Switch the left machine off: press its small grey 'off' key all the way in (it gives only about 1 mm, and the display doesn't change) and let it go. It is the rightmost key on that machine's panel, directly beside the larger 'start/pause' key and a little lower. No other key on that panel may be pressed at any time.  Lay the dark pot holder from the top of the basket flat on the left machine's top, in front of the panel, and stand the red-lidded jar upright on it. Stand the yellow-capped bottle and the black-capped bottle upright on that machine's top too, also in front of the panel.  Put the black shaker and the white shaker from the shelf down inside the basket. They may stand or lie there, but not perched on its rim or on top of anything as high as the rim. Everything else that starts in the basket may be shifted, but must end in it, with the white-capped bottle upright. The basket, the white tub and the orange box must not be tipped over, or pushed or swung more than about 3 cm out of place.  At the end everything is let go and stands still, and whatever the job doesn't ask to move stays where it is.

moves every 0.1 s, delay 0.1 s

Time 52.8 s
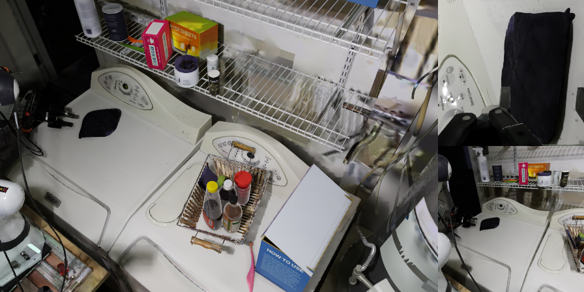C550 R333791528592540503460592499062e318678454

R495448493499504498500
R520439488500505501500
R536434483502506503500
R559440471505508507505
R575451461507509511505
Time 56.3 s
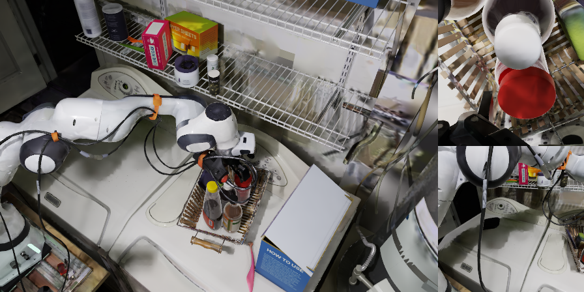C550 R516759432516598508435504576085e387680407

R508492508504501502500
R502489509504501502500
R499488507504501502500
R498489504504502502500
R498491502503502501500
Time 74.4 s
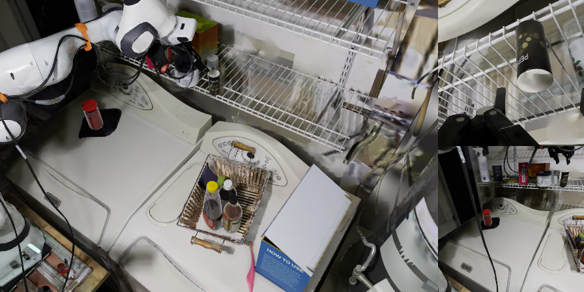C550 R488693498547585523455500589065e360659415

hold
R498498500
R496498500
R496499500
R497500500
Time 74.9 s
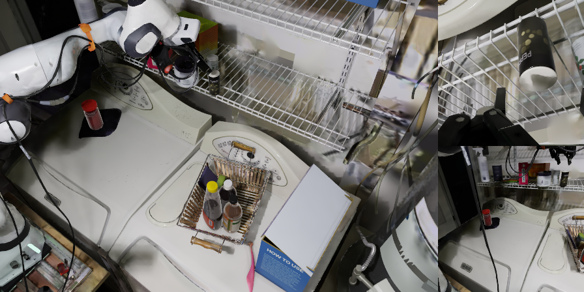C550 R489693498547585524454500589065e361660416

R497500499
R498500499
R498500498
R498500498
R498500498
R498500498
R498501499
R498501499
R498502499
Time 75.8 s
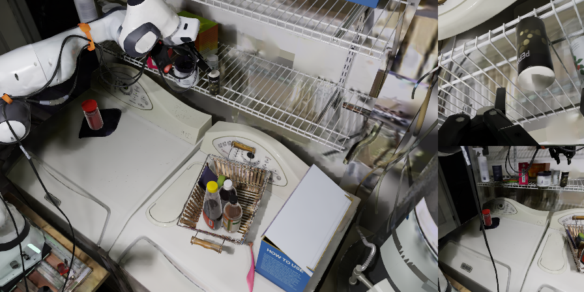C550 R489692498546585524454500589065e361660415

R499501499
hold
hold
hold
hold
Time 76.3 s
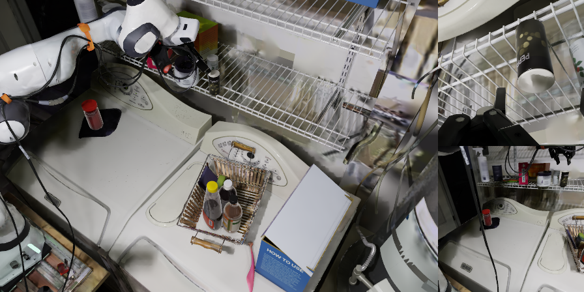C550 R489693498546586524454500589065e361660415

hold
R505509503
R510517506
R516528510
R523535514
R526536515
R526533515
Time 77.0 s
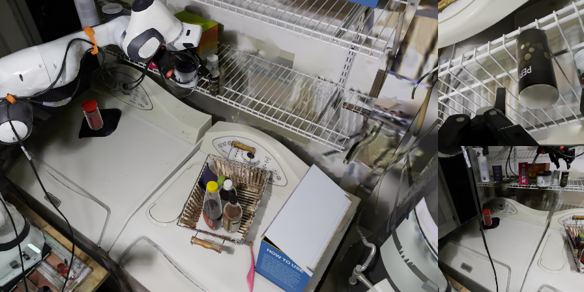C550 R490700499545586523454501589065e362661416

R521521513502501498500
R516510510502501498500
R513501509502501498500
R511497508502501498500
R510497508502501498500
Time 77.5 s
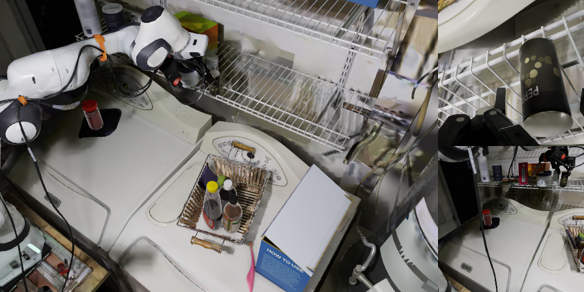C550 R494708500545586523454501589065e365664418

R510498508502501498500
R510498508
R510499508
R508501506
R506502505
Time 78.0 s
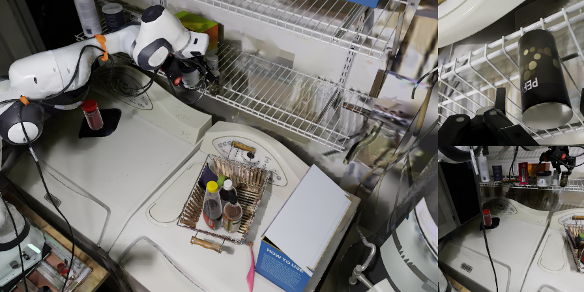C550 R496707502546585524455500589065e366665419

R503501503501500500460
R501500501500500500460
R499499500500500500460
R498499499500500500460
R498499499500500500460
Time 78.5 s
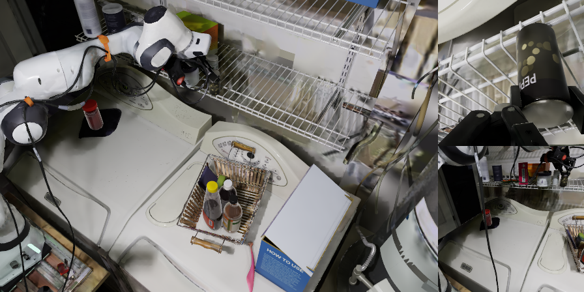C550 R497708503547585524455500589042e368667420

R498500498500500500460
R498500498500500500460
R498500498500500500460
R498500499
R498500499
R498500498
R498500498
R498500498
R498500498
R498500498
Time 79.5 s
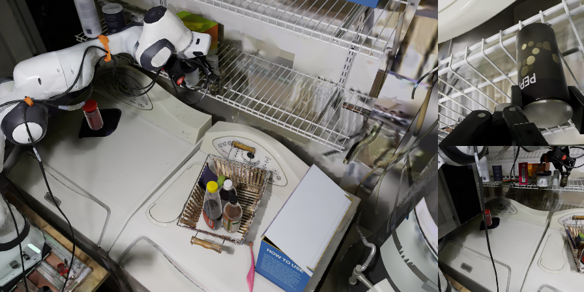C550 R497708503547585524455500589042e368667420

R498500498
R498499499
hold
hold
hold
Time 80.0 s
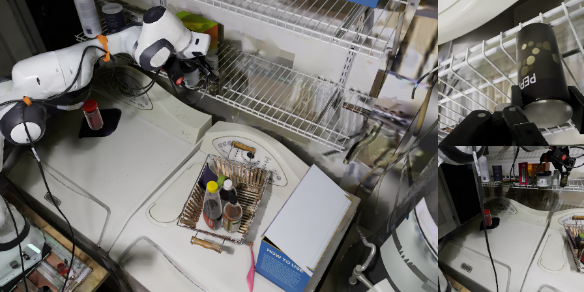C550 R496707502547585524455500589042e367665419

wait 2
R497493496
R493485492
R487485480499503500490
R481488468498506501490
R485503450497511501490
R491515437495516501490
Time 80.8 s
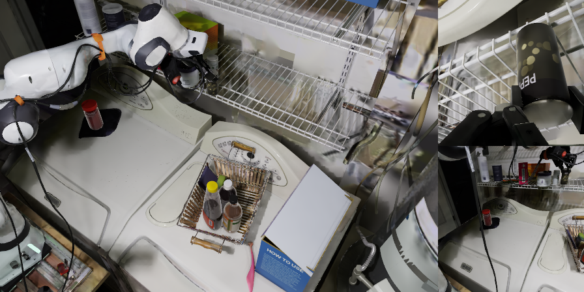C550 R494703496547585522459499591042e364662416

R506531428493521500490
R518542426492524500490
R530551428492525500490
R538554432493526499490
R544555435493526499490
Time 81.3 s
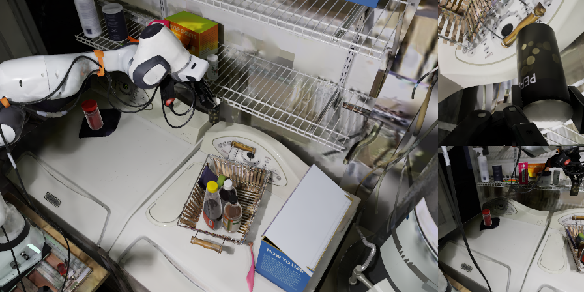C550 R500718467548588502488505599042e362660412

R549555437492526498490
R550557441492525498490
R552558444492524498490
R546563458492520497490
R540568470493516497490
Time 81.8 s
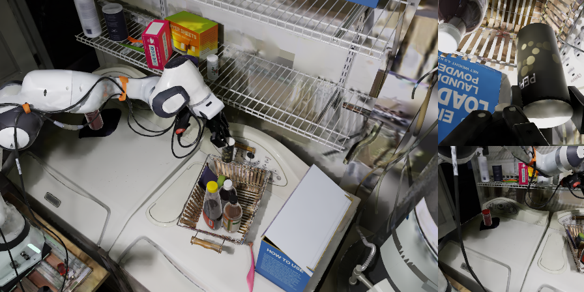C550 R511738444544588483517511598042e370666415

R529571488494510497490
R520571501495506497490
R513568508496503497490
R508564511496501497490
R506553509496500497490
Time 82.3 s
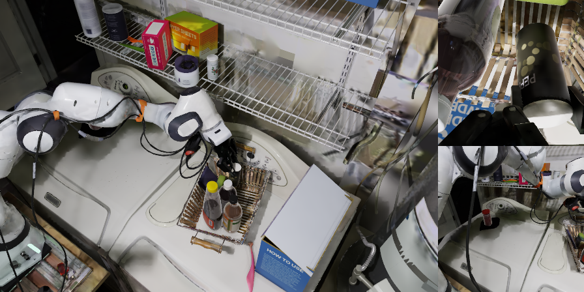C550 R516765439542587475529514595042e379677420

R505543507496499498490
R506528504497499498490
R506517502497499498490
R507510501497499498490
R506508501497499498490
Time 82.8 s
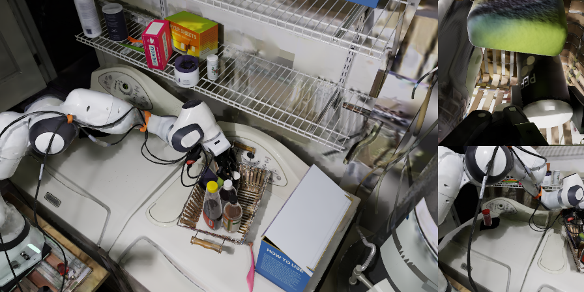C550 R516780441542587474530514595042e383683423

R506508501497499498490
R506509502497499498490
R506509501497499498490
R505508502497499498490
R505506501497499498490
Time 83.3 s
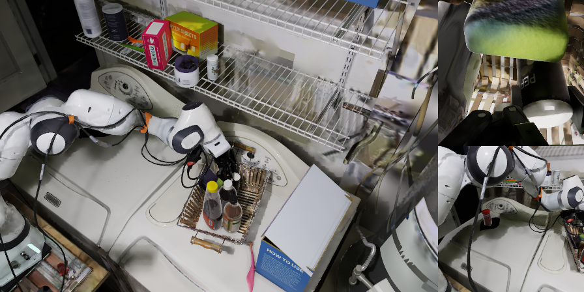C550 R516781441542587474530514594042e383684423

R505505502497499498490
R505504501497499498490
R505504502497499498490
R505504502496499499490
R505503502497499499490
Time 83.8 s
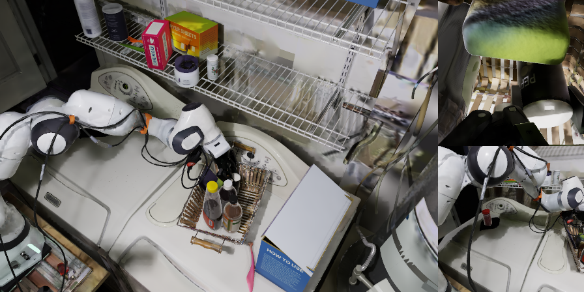C550 R516782441543587474530514594042e383684423

R505502502
R505500501
R505499500
R504499500
R503499500
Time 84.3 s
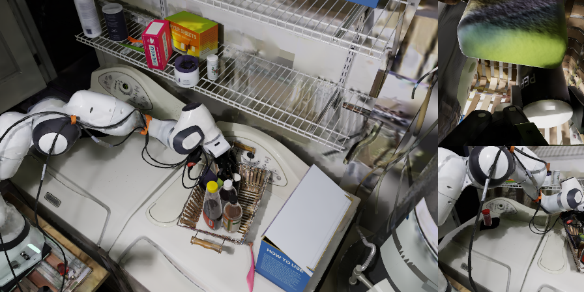C550 R517783442544586472529516594042e384685424

hold
hold
hold
hold
R498500498
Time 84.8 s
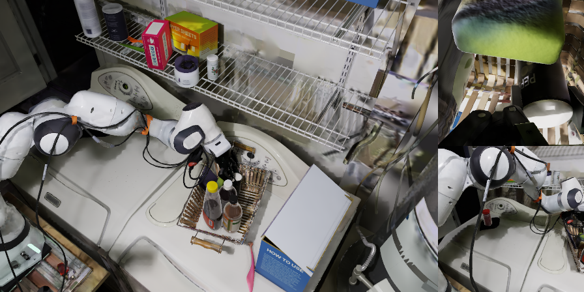C550 R518782442544585472529516594042e384686424

R498500498
R499500499
hold
hold
hold
R499500500500500500517
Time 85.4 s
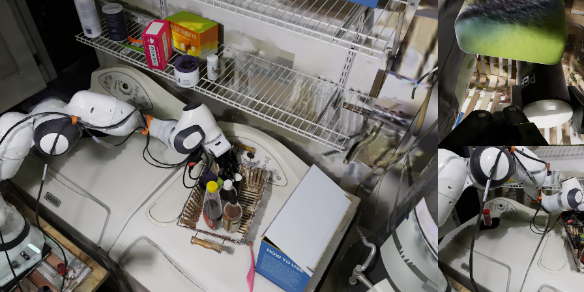C550 R518782441544585472529516594042e384686424

R499500500500500500516
R495488503500500500517
R492477505500500500510
R485457507501499501500
R477441509
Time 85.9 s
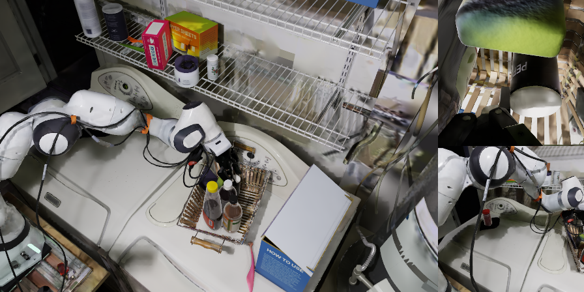C550 R518778442544585472530516594058e382683423

R470425499502493505500
R464417488502487508500
R459415471504481512500
R455416461507477514500
R451422451509473517505
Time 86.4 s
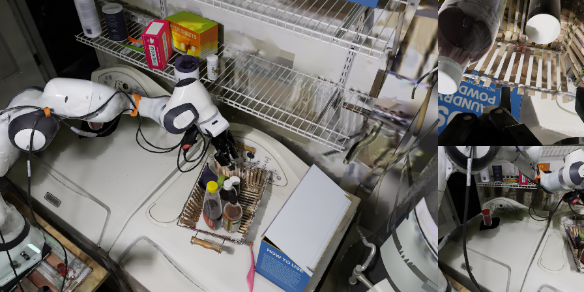C550 R513747437542588478518516597058e373669415

R448428447510470518505
R446446444510467518500
R446463444511465518500
R454486455509470515500
R463502466508475511500
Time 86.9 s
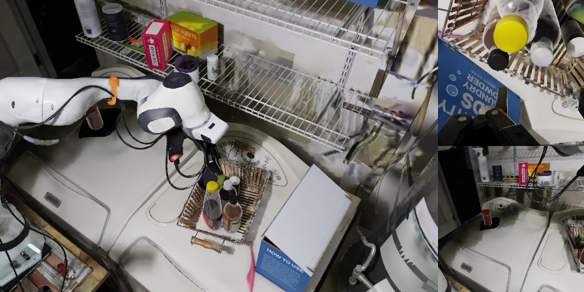C550 R498724411525597498482507598063e363657399

R476510486506483507500
R484512501505489504500
R490509510504493502500
R492506512504495501500
R493504510504496500500
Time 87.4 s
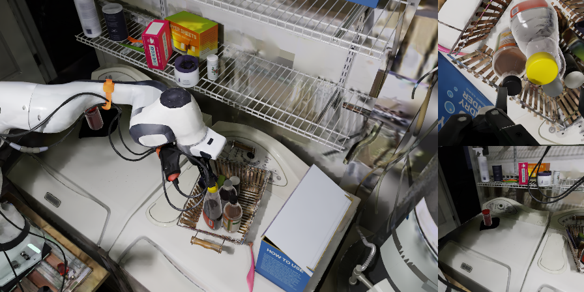C550 R494725406519598503470503595063e360655396

R494503507504496500500
R495502504503497500500
R496501502
R498499501
R499499500
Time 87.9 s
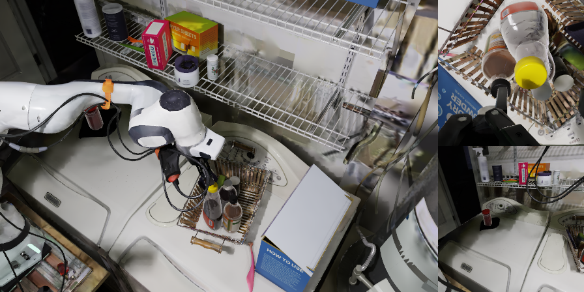C550 R492726408518598506467500594063e360655396

hold
R502500500
R503501500
R503501500
R502501500
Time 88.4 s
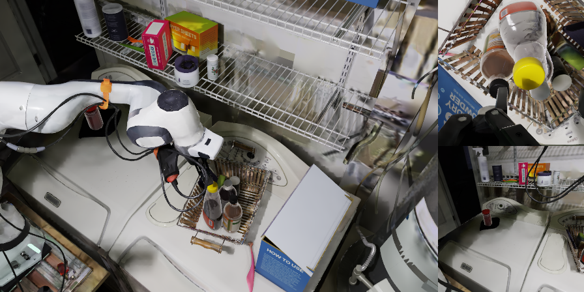C550 R492726408519598507467500594063e359655395

hold
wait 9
R504510500
R507520499
R509532500
R510541501
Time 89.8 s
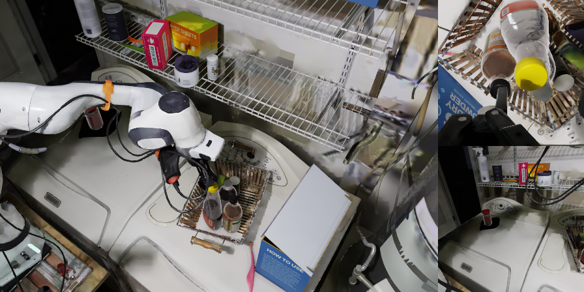C550 R493730408519598507467500595063e361655396

R509541501
R508537502
R504523502
R502510502
R500501501
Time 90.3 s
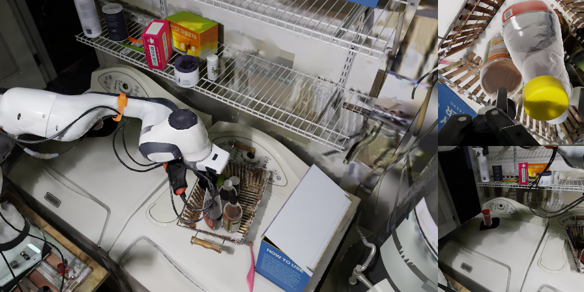C550 R496743408519598506468500595063e365658397

R499497501
R499497501
R499498501
R499498501
R498499501
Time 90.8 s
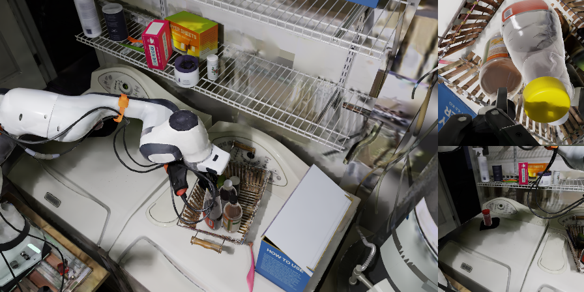C550 R496743408519598506468500595063e366658397

hold
R498499500
R499500500500500500460
R499500500500500500460
R499500500500500500460
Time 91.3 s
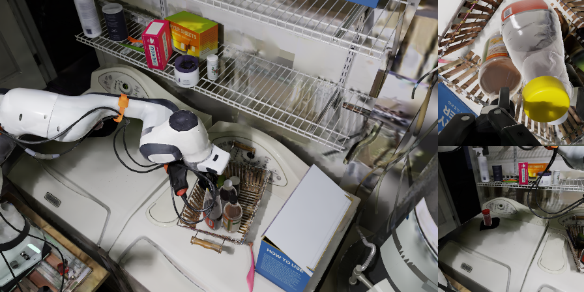C550 R496743408519598507467500594055e366658397

R499500500500500500460
R498501499500500500460
R498502498500500500464
R499502499500500500464
R499502499500500500464
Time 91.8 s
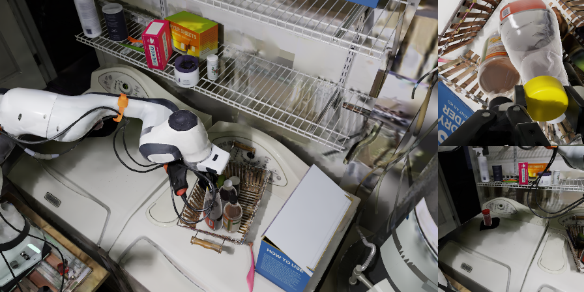C550 R496743408519598507467500594037e365658397

R499502500
R499502500
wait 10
R498491500
R496480500
R492459501
R488439502
R481420510499498500490
R476409518
R467418533498496498490
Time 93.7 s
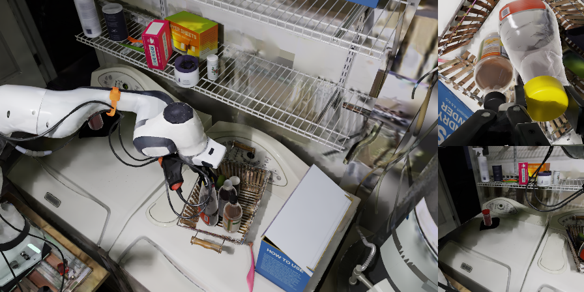C550 R492733410518598509466498594036e361656396

R460431545498495498490
R451453559498494499490
R444471567498494499490
R439483571497494499490
R437488571497494499490
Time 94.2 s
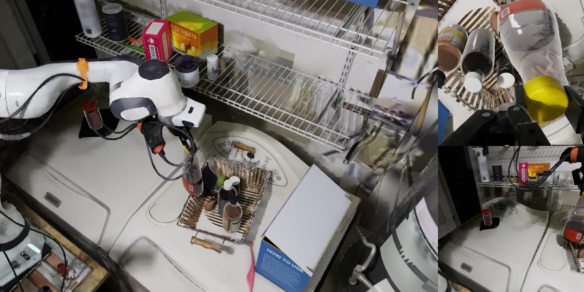C550 R474717434516598512453497588036e347650396

R438488570498494498490
R441487569498493497490
R443486569499493496490
R445486569499494495490
R447486570499494495490
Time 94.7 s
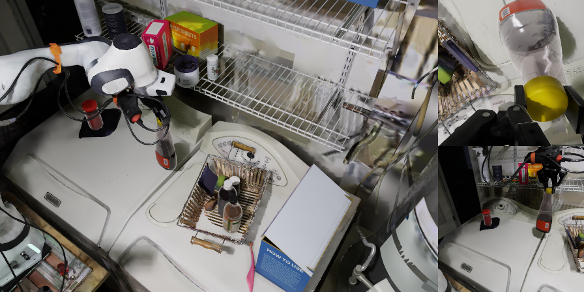C550 R449719464512598513441497580036e336647397

R448486571500494495490
R449486571500494495490
R450486572500494495490
R452488571500494495490
R454490571500494496490
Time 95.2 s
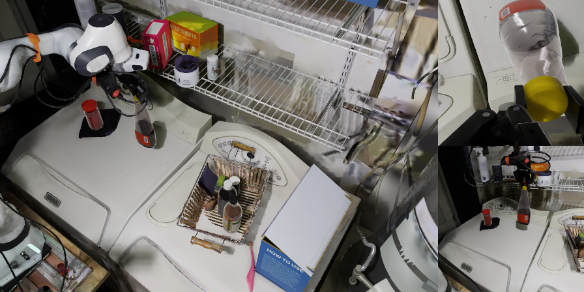C550 R427720489511598514431498572036e332647399

R458497570501495496490
R462503570501495496490
R470514564501497496490
R476523558501498496490
R489529543501500497490
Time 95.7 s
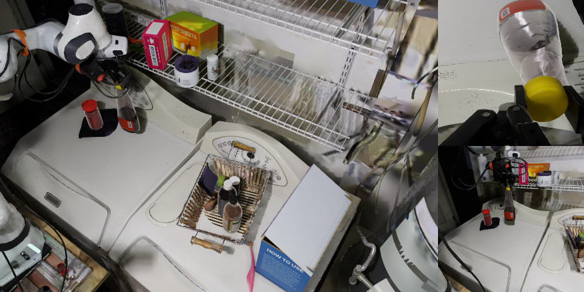C550 R406727513510598515423498563036e332648403

R498534530501502497490
R507528517501503497490
R511521511501504496490
R511507508502504496490
R510497508502504496490
